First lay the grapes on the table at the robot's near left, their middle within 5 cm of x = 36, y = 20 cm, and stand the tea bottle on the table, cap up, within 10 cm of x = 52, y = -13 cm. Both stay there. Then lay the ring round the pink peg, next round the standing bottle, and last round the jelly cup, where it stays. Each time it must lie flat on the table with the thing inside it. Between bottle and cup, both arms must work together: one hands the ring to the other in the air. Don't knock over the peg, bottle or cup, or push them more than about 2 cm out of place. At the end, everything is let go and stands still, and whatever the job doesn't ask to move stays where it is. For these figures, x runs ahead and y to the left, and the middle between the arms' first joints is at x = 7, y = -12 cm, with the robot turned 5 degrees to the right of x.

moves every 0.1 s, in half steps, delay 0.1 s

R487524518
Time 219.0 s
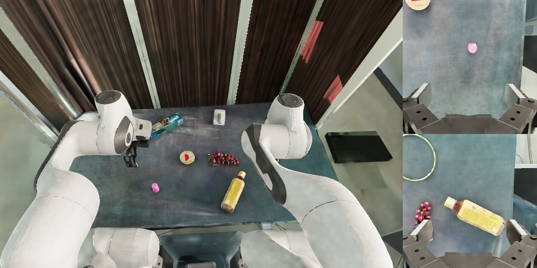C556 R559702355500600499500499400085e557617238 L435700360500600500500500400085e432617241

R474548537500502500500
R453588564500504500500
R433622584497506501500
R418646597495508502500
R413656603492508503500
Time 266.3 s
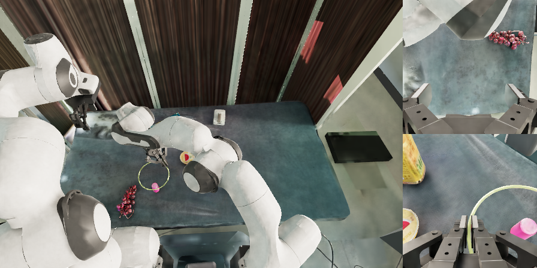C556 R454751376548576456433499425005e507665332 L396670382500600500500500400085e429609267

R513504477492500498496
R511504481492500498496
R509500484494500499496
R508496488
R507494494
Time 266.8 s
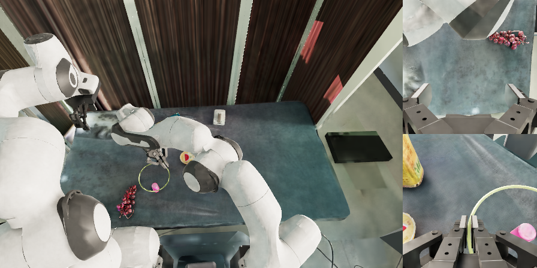C556 R455751374549575455434498425005e507664332 L396670382500600500500500400085e429609267

R506492496
R505492498
R504492500
R503496499
hold
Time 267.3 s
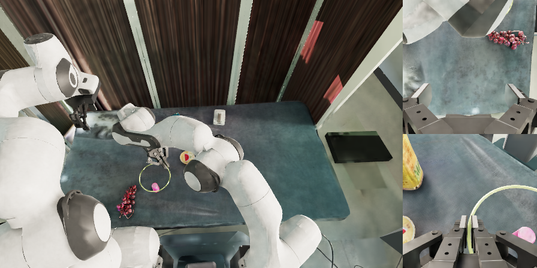C556 R456750374549574454433497425005e508663332 L396670382500600500500500400085e429609267

hold
R496504498
R496504500
R496502500
R495502502
R495502502
R497502503
R497502503
R497502503
R497502503
R497502503
R497502503
R518476513500508500496
R541448521500514500496
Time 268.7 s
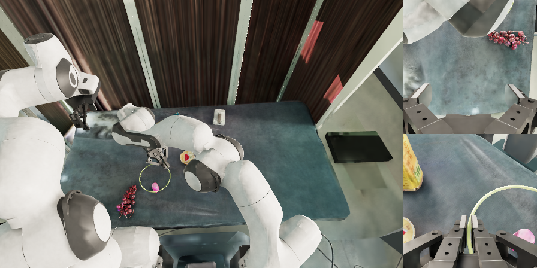C556 R456750373549574454434497425005e509662332 L396670382500600500500500400085e429609267

R577410533500524500496
R610376539501530498496
R636358534499536497496
R651354525500536496496
R660366512500536496496
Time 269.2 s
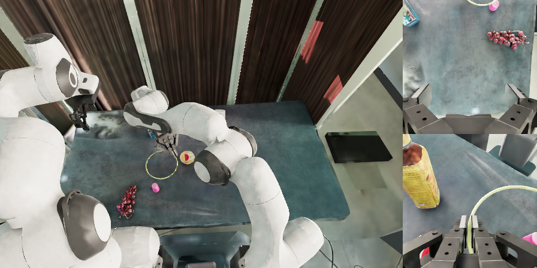C556 R469734383540575447424495436005e518653333 L396670382500600500500500400085e429609267

R665380501500536496496
R672402484498536495496
R679420474498534495496
R685454457498534495496
R689482444497534497496
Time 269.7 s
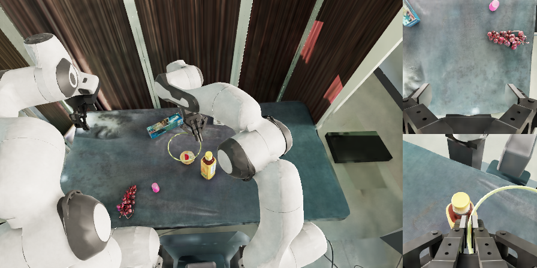C556 R499713387528575439411497455005e536635329 L396670382500600500500500400085e429609267

R652536447498524499496
R617580457500516500496
R569616470502508501496
R534634483
R517642492
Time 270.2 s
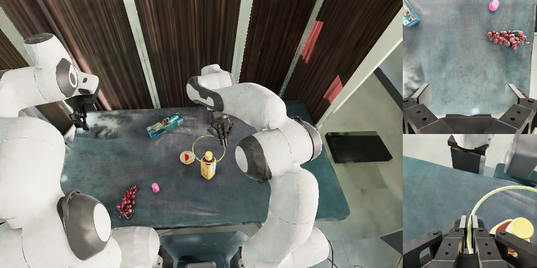C556 R524721384519574436405497469005e546627323 L396670382500600500500500400085e429609267

R513644501
R514648504
R515650505
R514650502
R515650500
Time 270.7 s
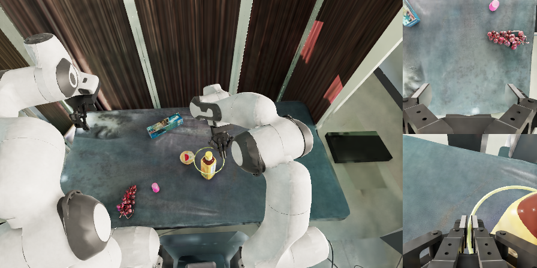C556 R524747383517575436405496470005e545633330 L396670382500600500500500400085e429609267

R513628500
R513606500500494496496
R514578502500494496496
R513558506502494496496
R513534510503494495496
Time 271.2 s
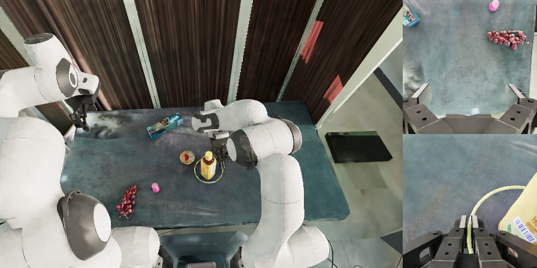C556 R525769382516574434404495471005e543643338 L396670382500600500500500400085e429609267

R513520510503494495496
R513510510503492495496
R513508510504492495496
R514508508503492495496
R514508508503494495496
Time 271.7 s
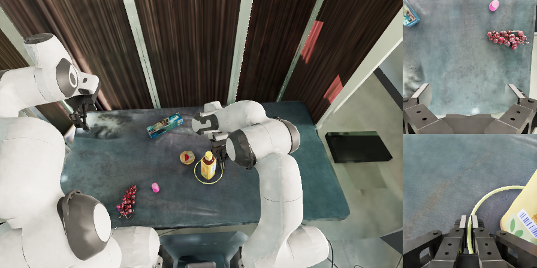C556 R524771382516574434404495471005e543645339 L396670382500600500500500400085e429609267

R515508507502494496496
R511506505
R507506503
R504504502
hold
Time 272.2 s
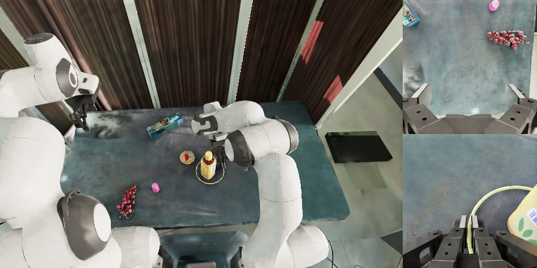C556 R526772383519574436405497468005e542645339 L396670382500600500500500400085e429609267

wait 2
R498504499
R498510499
R498512499
R498516499
R498518499
R500514500
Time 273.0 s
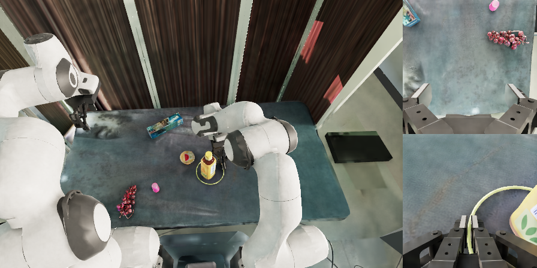C556 R526774383519574436405497468005e542646340 L396670382500600500500500400085e429609267

R500516500
R500522500
R500522500
R500500500
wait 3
R500500500500500500519
R500500500500500500519
R500500500500500500519
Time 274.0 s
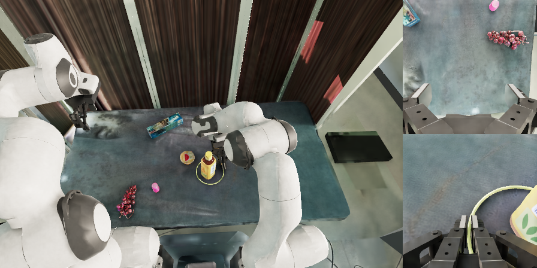C556 R526774383519574436405497468010e542646340 L396670382500600500500500400085e429609267

R500500500500500500509
hold
hold
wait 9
R500500500500500500476
R499500502500500500476
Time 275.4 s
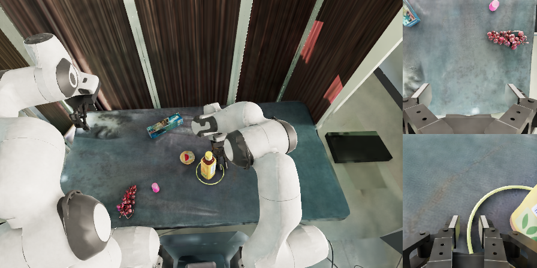C556 R526774383519574436405497468023e542646340 L396670382500600500500500400085e429609267

R499500502500500500477
R499500502500500500491
hold
hold
R501468498 L533512491503506495460
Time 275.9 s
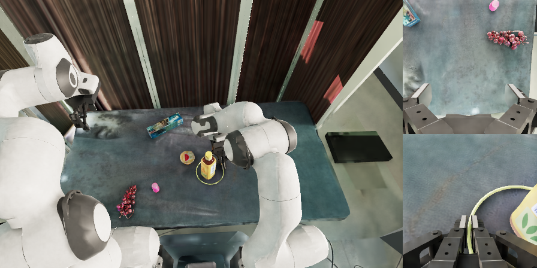C556 R526774384519574436405497468005e542646340 L396670382500600500500500400085e429609267

R502438496 L563524483505510489460
R502392492 L612542468508520482461
R503352488 L648556451511528476476
R502316486 L671564440517532473492
R503296484 L678566430520532472500
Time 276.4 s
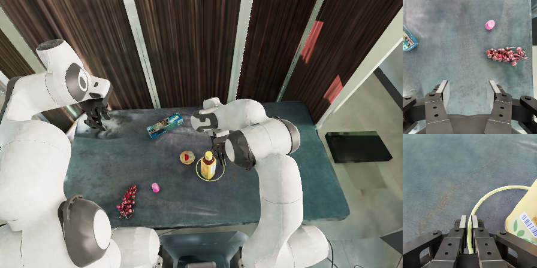C556 R526763385520574436405497468005e542642337 L411676381510599499491500400045e429610264

R502290481 L676566424520532470500
R500292480 L673566425520532470500
R495300478 L670566426522532471500
R489306477 L669568430522530471500
R440348477 L666568431520530470500
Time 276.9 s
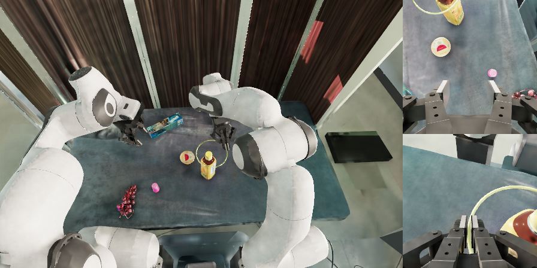C556 R527726385522575437406499467005e545628325 L444687371531595501472510405045e427613252

R391388474496504505496 L663568432520530470500
R371438474496504505496 L638560440519526473500
R374472473495504502496 L612550448516520479500
R415492479494506499496 L563532463513512486500
R456500486491508500496 L529516476512506492500
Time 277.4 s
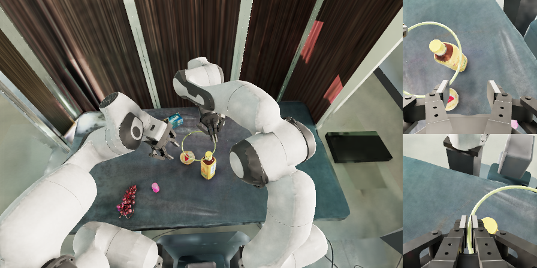C556 R510709383522576439407498464005e542625320 L473698363547588500459522412045e422615248

R482498492491510500496 L508504484511502496500
R494494493492510503496 L501500487511500496500
R493488490495510502496 L500500487510500498500
R494486489495510502496 L500500487510500498500
R494486489495508502496 L500502485508500497500
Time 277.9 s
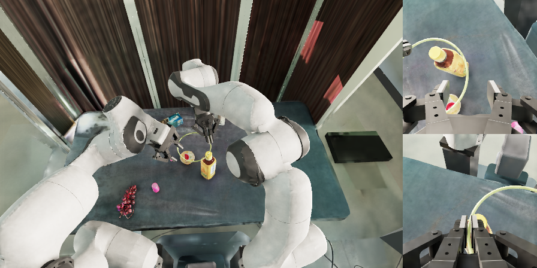C556 R507710383522575437406498465005e540627322 L475699362548588501457525413045e420615247

R495492491497506501496 L502500486505500498500
R496496494 L502498490
R497500497 L502498496
R497500497
L502500505
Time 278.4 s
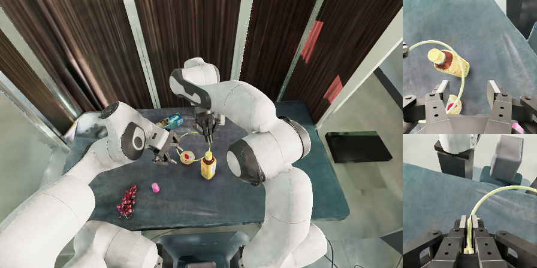C556 R507709382519574436405497468005e540627322 L475699359549587504457528414045e419617243

L502502505
L502502505
L500502504
L500502504
L499502506
L499502506
L499502506
L499502506
L499502506
L499500506
L500500504
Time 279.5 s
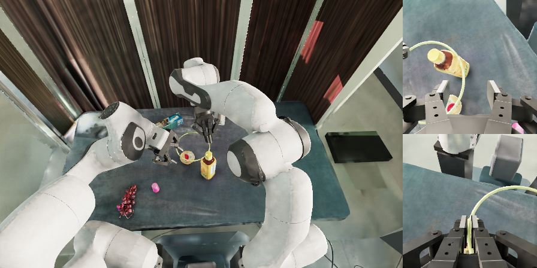C556 R506709382519574436405497468005e540627322 L475699360549587504457528414045e419617243

L500498504
hold
hold
hold
L513524506
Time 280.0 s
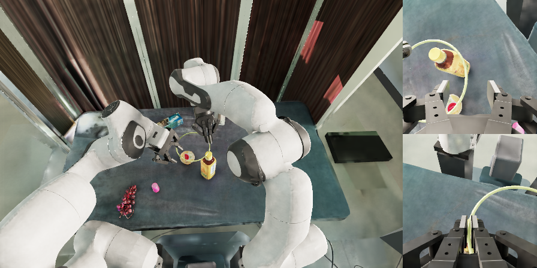C556 R506709382519574435405497468005e540627322 L475699361549587504457527414045e419616245

L525548514
L532566517
L535576516
L529570509
L522556504
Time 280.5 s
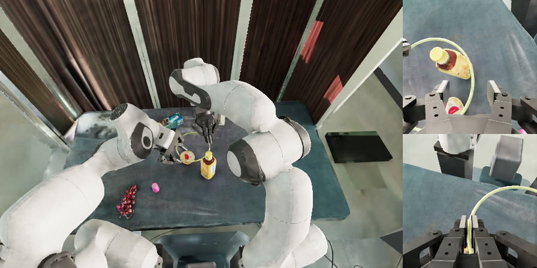C556 R506709382519574435405497468005e540627322 L479706363549587504459527413045e420614251

L513538500504504500460
L507522494504504500460
L502512492504504500460
L500506491504504500471
R497500497 L500500496507504499487
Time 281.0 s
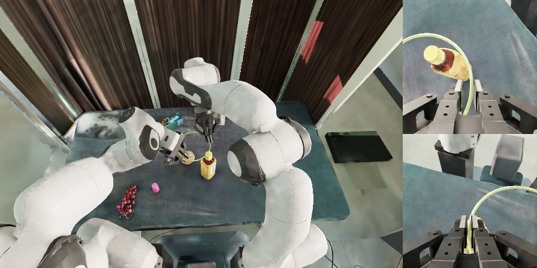C556 R507709382519574436405498469005e541627322 L482713364548587502459525412010e422612257

R494500493 L498496499507502499493
R494500493 L498496499507502499493
R494500493 L497496501507500499493
R494500493 L497496501
R494500493 L499496502
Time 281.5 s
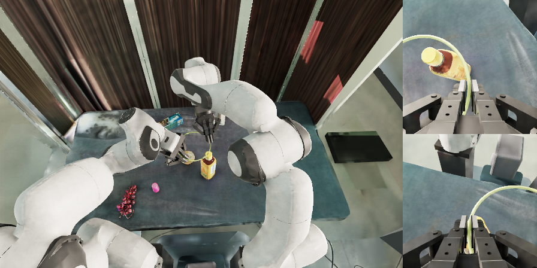C556 R507709383519575436405497469005e541627322 L482713363548587502457525413007e422612257

R494500493 L499496502
R494500493 L499496502
R494500493 L499494502
R494500493 L497494501
R494498493497498501527 L497494501
R495498496497498501527 L497494501
R495498496497498501527 L499494502
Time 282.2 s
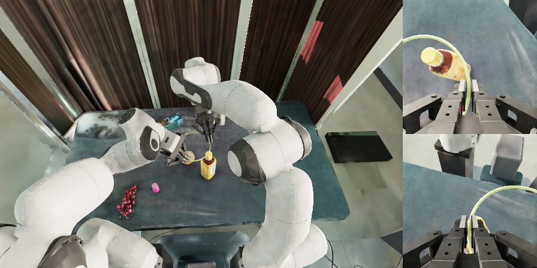C556 R507709382519574436405497469010e541627322 L482713364549587502457526413007e422612257

R497498497497498501516 L497496497
R500474509500500500505 L498498490
R500450520 L496500489
R538432522500500500540 L476500518
R575424523502500501540 L458498549
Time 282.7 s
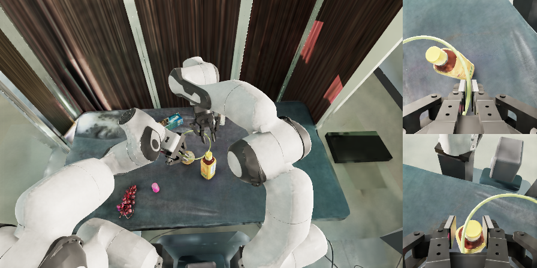C556 R506706381520574435405497468032e541627321 L482713365549587504458527413006e422612258

R616436520502500501540 L437530584
R643448515502500501540 L424562613
R635464509500498500529 L440622602495502502494
R616478501501498498517 L460672583491502505494
R575490499500496496506 L483706556490504507494
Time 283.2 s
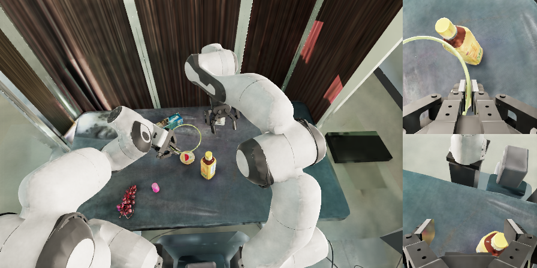C556 R524694383517574435405495470082e546623318 L471718375552585508460532414006e424610267

R542498500500494496500 L499716537491506509494
R522502501500494496500 L505700528491506509494
R515502505502492496500 L503678528494504508494
R516502508502494496500 L501656531497504507494
R516500508502494496500 L501642531497504505494
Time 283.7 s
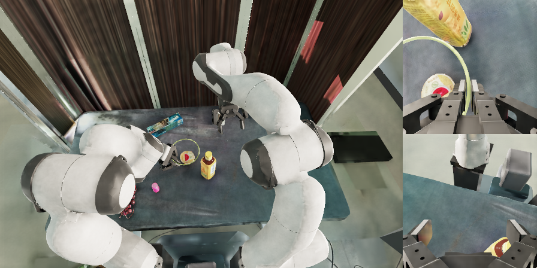C556 R530694382516574434405495470085e548621316 L470752377551586506460529413006e437611297

R512500508502494496500 L504614530497504505494
R508500506 L505592528497504505494
R505500504 L503570528498504504494
R500500504 L504556526
L500544524501504503516
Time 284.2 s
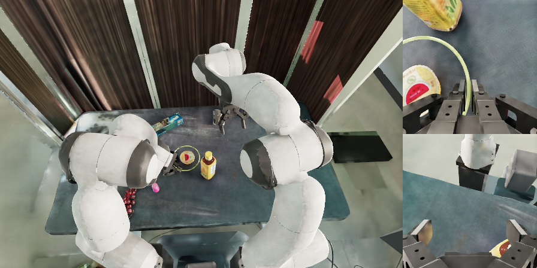C556 R531694383519574435405497468085e548621316 L470768378550587504459528413006e446618312

L501536522501504503516
L499528522499502502516
L500524520499502502506
L500524520
L501524518
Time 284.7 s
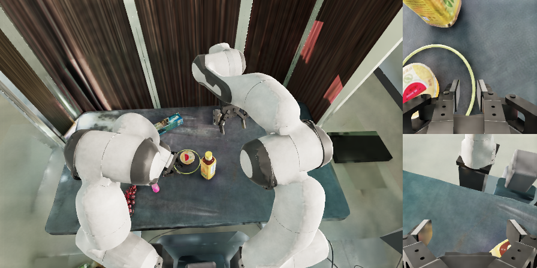C556 R531694383520574435405497468085e548621316 L470770379550587505459528413022e447619314

L501490518
L501456516
L500402509
L499354502
L497338497500500500540
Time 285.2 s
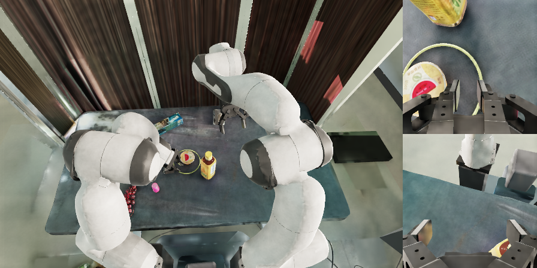C556 R531693383519574436405497468085e548621316 L470766382548588504457527414022e445618312

L499344482500498496540
L499394464498500495540
L496442456495500496540
L493480457494502499536
L493498464491502500523
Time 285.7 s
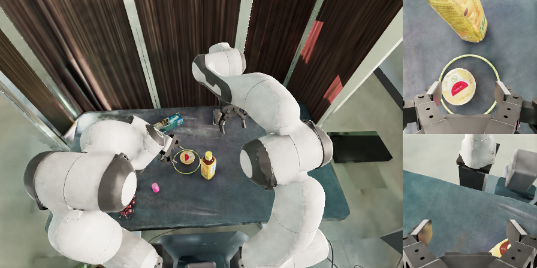C556 R531693383520574436405497468085e548621316 L471744385549587508458531415069e437611296

L494500471490502502510
L495498473493502501500
L496494480
L498492486
L501490489
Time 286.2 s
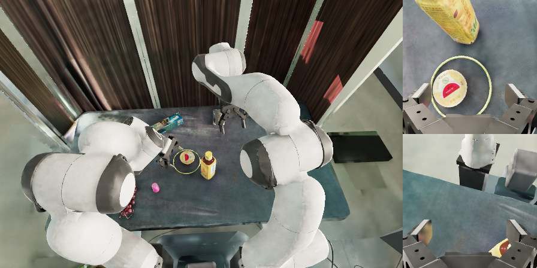C556 R531693383520574436405497468085e548621316 L470745382549587504457528414085e436611295

L503490495
L503494497
hold
hold
L502504501
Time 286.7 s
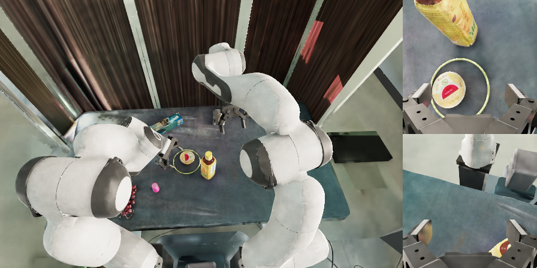C556 R531694383520574436405497468085e548621316 L470744381549587504458528414085e435610293

L501504503
L499504502
L498504504
L498504504
L498504504
L498504504
L498504504
L498504504
L498504504
L499504502
L499504502
L499504502
L499504502
L499504502
L499504502
L499504502
L501504503
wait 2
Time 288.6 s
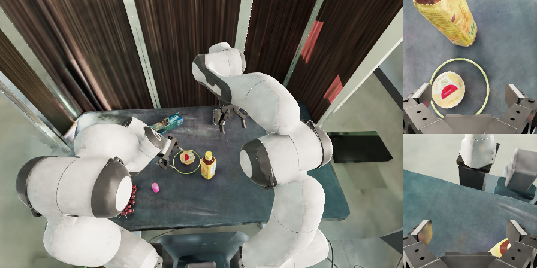C556 R531694384519574436405497468085e548621316 L470744381549587504458528414085e435610293

hold
L503498503
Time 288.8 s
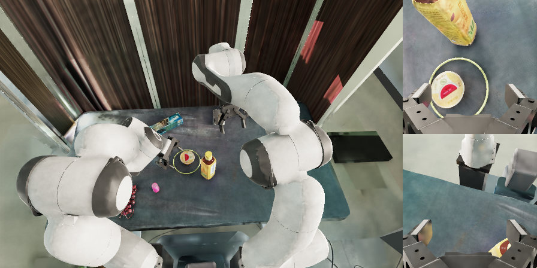C556 R531694384519574436405497468085e548621316 L470744381549587504458528414085e435610293

done
